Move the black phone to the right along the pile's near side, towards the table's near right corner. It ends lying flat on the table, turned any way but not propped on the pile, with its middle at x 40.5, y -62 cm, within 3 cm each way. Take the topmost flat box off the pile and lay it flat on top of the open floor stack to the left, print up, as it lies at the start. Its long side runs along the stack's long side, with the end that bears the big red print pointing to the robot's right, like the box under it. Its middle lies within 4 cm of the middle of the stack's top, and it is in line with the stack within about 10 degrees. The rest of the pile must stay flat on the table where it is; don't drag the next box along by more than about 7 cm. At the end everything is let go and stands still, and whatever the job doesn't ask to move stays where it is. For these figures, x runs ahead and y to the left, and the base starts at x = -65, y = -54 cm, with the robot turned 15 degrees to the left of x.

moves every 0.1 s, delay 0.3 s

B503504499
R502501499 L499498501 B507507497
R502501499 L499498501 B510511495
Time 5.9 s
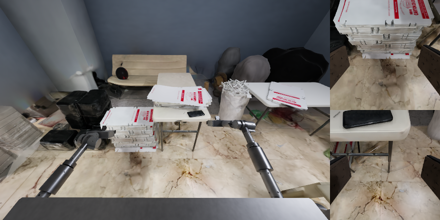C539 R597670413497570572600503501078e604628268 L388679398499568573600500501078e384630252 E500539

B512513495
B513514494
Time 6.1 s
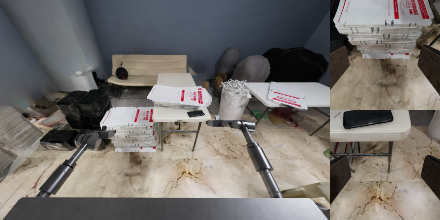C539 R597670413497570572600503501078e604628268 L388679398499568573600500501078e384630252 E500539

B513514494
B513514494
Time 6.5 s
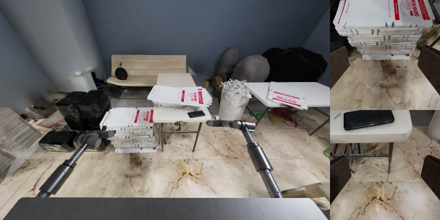C539 R597670413497570572600503501078e604628268 L388679398499568573600500501078e384630252 E500539

B513514494
B512514494
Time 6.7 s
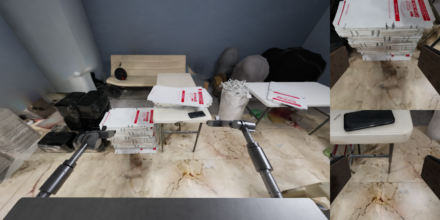C539 R597670413497570572600503501078e604628268 L388679398499568573600500501078e384630252 E500539

B512514494
B512514494
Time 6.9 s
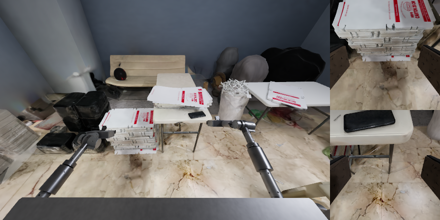C539 R597670413497570572600503501078e604628268 L388679398499568573600500501078e384630252 E500539

B513514494
B513514494
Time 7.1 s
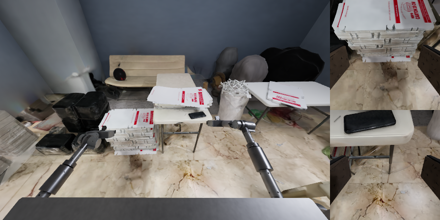C539 R597670413497570572600503501078e604628268 L388679398499568573600500501078e384630252 E500539

B513515493
B513515493
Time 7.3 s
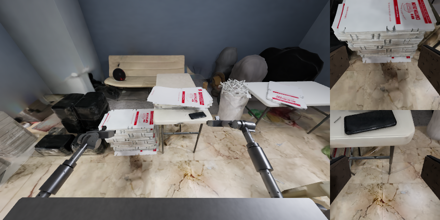C539 R597670413497570572600503501078e604628268 L388679398499568573600500501078e384630252 E500539

B513515494
B513514494
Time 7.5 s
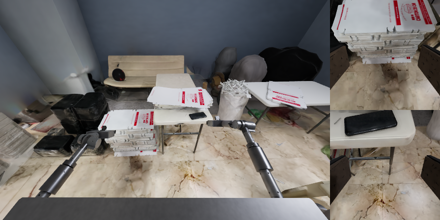C539 R597670413497570572600503501078e604628268 L388679398499568573600500501078e384630252 E500539

B513514494
B512514494
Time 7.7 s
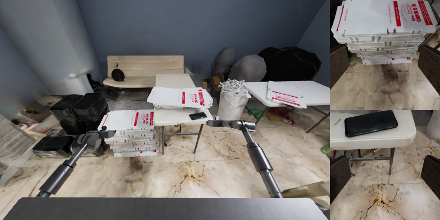C539 R597670413497570572600503501078e604628268 L388679398499568573600500501078e384630252 E500539

B512514494
B512514493
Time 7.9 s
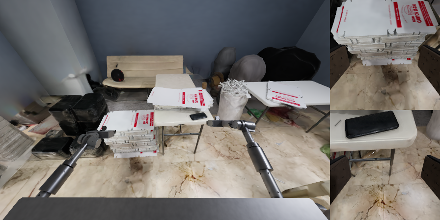C539 R597670413497570572600503501078e604628268 L388679398499568573600500501078e384630252 E500539

B513514494
B513514494
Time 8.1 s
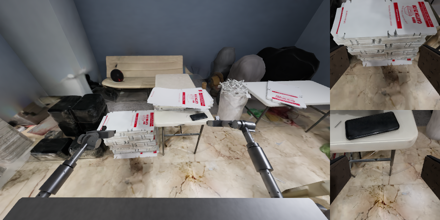C539 R597670413497570572600503501078e604628268 L388679398499568573600500501078e384630252 E500539

B513514494
B513514494
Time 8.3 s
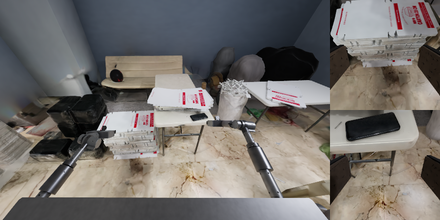C539 R597670413497570572600503501078e604628268 L388679398499568573600500501078e384630252 E500539

B513514493
B513514493
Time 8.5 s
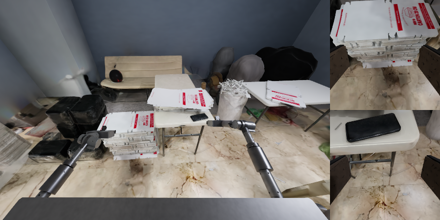C539 R597670413497570572600503501078e604628268 L388679398499568573600500501078e384630252 E500539

B512514494
B512514494
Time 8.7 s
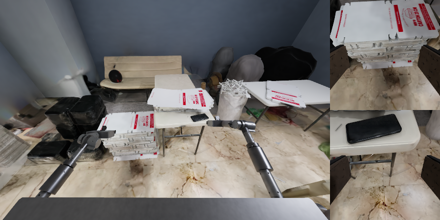C539 R597670413497570572600503501078e604628268 L388679398499568573600500501078e384630252 E500539

B512515494
B513515494
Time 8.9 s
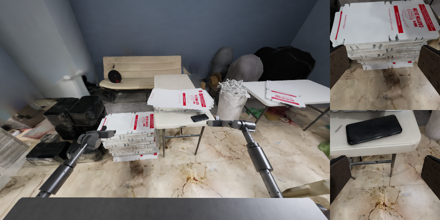C539 R597670413497570572600503501078e604628268 L388679398499568573600500501078e384630252 E500539

B513515493
B513514493
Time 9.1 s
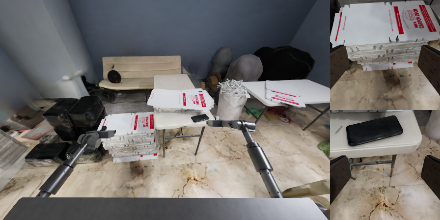C539 R597670413497570572600503501078e604628268 L388679398499568573600500501078e384630252 E500539

B513514494
B513514494
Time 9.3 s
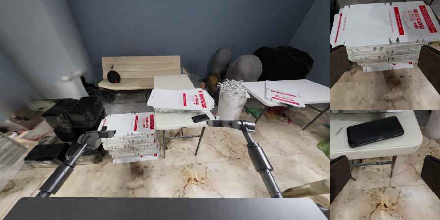C539 R597670413497570572600503501078e604628268 L388679398499568573600500501078e384630252 E500539

B512514494
B512514494
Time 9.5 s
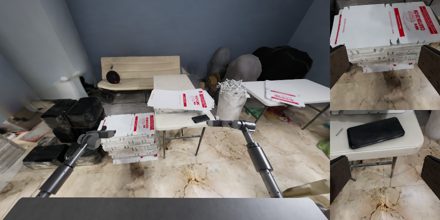C539 R597670413497570572600503501078e604628268 L388679398499568573600500501078e384630252 E500539

B512514494
B513514494
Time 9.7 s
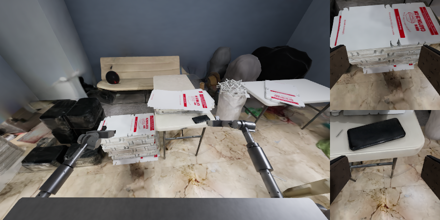C539 R597670413497570572600503501078e604628268 L388679398499568573600500501078e384630252 E500539

B513514494
B513514494
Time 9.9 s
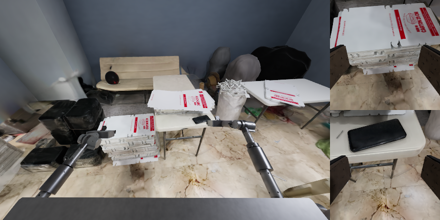C539 R597670413497570572600503501078e604628268 L388679398499568573600500501078e384630252 E500539

B513515493
B513515493
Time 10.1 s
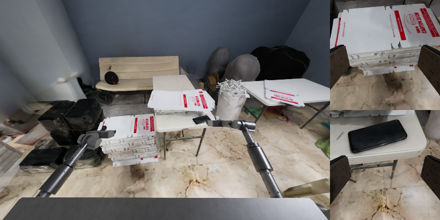C539 R597670413497570572600503501078e604628268 L388679398499568573600500501078e384630252 E500539

B513515494
B513514494
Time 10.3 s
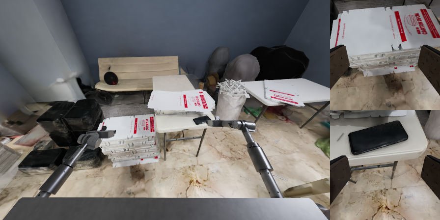C539 R597670413497570572600503501078e604628268 L388679398499568573600500501078e384630252 E500539

B512514494
B512514494
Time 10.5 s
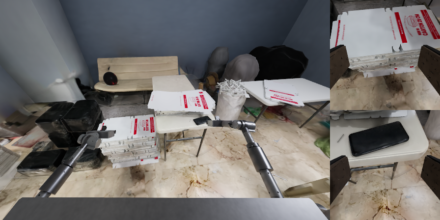C539 R597670413497570572600503501078e604628268 L388679398499568573600500501078e384630252 E500539

B512514493
B513514493
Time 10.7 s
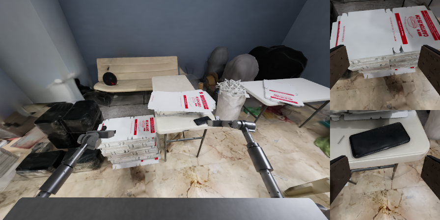C539 R597670413497570572600503501078e604628268 L388679398499568573600500501078e384630252 E500539

B513514494
B513514494
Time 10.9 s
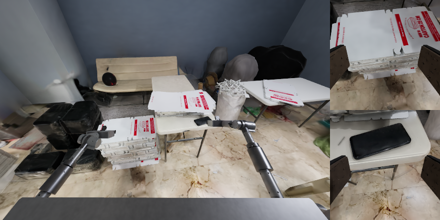C539 R597670413497570572600503501078e604628268 L388679398499568573600500501078e384630252 E500539

B513515494
B512515494
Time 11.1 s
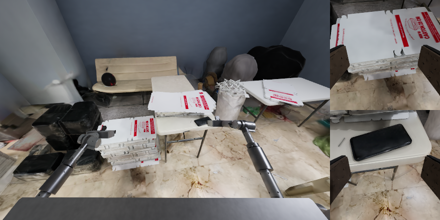C539 R597670413497570572600503501078e604628268 L388679398499568573600500501078e384630252 E500539

B512515494
B512514493
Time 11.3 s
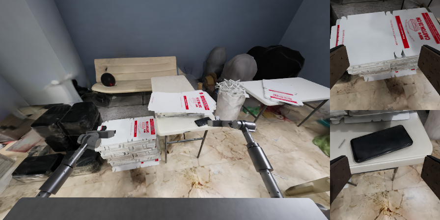C539 R597670413497570572600503501078e604628268 L388679398499568573600500501078e384630252 E500539

B513514493
B513514494
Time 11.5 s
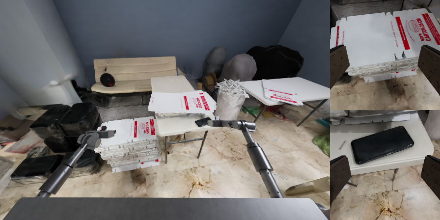C539 R597670413497570572600503501078e604628268 L388679398499568573600500501078e384630252 E500539

B513514494
B513514494
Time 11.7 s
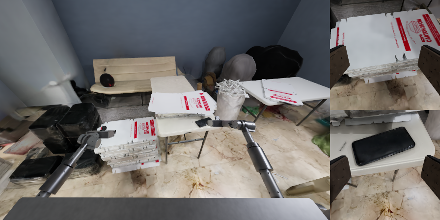C539 R597670413497570572600503501078e604628268 L388679398499568573600500501078e384630252 E500539

B512514494
B512514494
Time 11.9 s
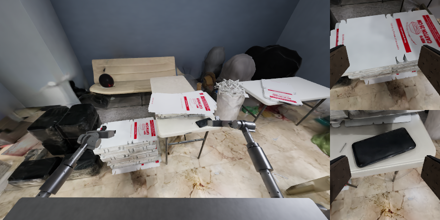C539 R597670413497570572600503501078e604628268 L388679398499568573600500501078e384630252 E500539

B512514493
B513514494
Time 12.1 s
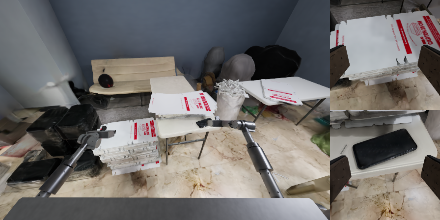C539 R597670413497570572600503501078e604628268 L388679398499568573600500501078e384630252 E500539

B513515493
B513515493
